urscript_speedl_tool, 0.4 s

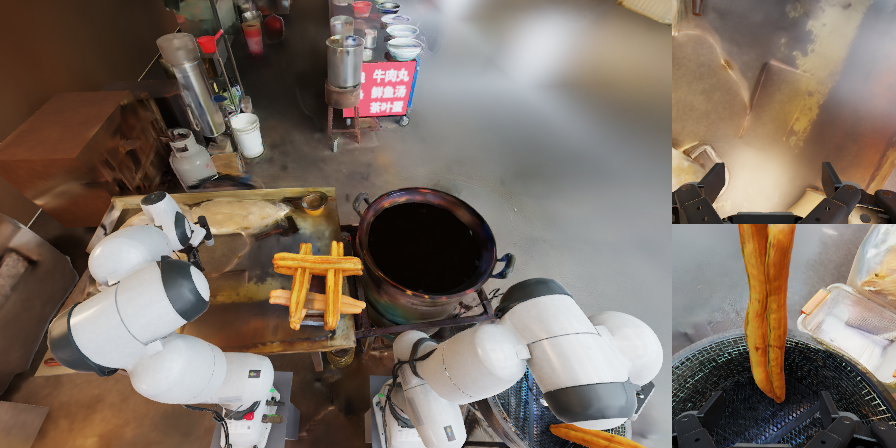R 778 998 72, 32 82 -47, -82 -1 -57, 89. L -522 924 547, -1 100 0, 49 0 -87, 90. Camera 1156, 0 78 62, 100 0 0

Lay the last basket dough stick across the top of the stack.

speedl(in_tool([0.015, -0.002, 0.047, 0.01, 0.10, 0.04]), a=5) # right
rq_move(1) # right
speedl(in_tool([0.000, 0.000, 0.000, 0.00, 0.00, 0.00]), a=5) # left
rq_move(0) # left
